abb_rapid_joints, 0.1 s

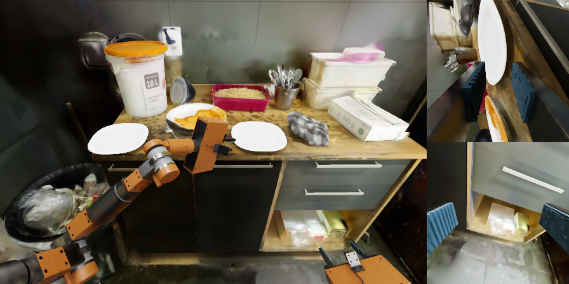R joints 68 -69 -83 -119 14 30 -9, 378 -397 -187, 92 0 -38, 12 -95 29, 88. L joints -129 -96 144 -102 -10 65 69, 607 -57 56, 63 -66 -41, -28 30 -91, 25. Torso joints 33. Base. Camera 56 -1 456, 81 0 -58, 0 -100 0
T_ROB_R: MoveAbsJ [67.8,-68.8,-83.5,-118.8,13.5,29.7,-9.0], vmax, fine, tool0;
T_ROB_R: g_MoveTo 88.0;
T_ROB_L: MoveAbsJ [-129.0,-96.1,143.7,-102.4,-9.9,65.2,68.6], vmax, fine, tool0;
T_ROB_L: g_MoveTo 25.1;
Set_torso [33.1];
Set_base [0.0,0.0,0.0];

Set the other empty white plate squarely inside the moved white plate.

T_ROB_L: MoveAbsJ [-128.3,-96.0,140.0,-104.1,-10.6,67.1,70.5], vmax, fine, tool0;
T_ROB_L: g_MoveTo 25.9;
